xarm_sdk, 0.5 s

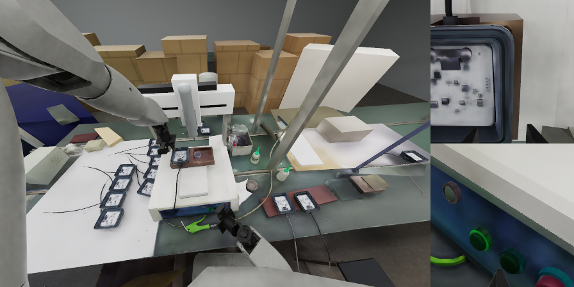R 341 60 115, 59 60 -54, 71 -70 0, 0. L 627 332 313, -3 -2 -100, -9 100 -2, 32. Base. Camera 157 60 863, 69 1 -73, 0 -100 -1
right.set_servo_cartesian([340.9, 59.9, 115.0, 179.6, -57.5, 45.9])
right.set_gripper_position(0)
left.set_servo_cartesian([626.6, 331.5, 313.4, -178.8, -1.6, -174.6])
left.set_gripper_position(298)
base.move(0.0, 0.0, 0.0)

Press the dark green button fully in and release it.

right.set_servo_cartesian([349.0, 60.3, 111.9, 179.6, -57.5, 45.9])
left.set_servo_cartesian([643.2, 339.2, 330.7, -177.8, -2.4, -174.7])
left.set_gripper_position(311)
